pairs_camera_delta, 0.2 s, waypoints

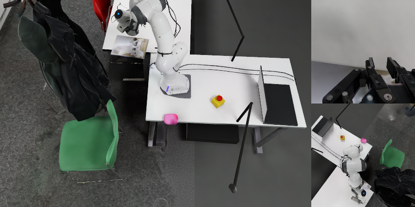R -189 -633 2036, 22 3 97, 97 -7 -22, 30. Camera 1611, 0 -46 -89

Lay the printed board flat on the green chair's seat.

position x=+19 y=+29 z=-38 rotation rx=+16.9 ry=+5.0 rz=-9.6 grip=+6
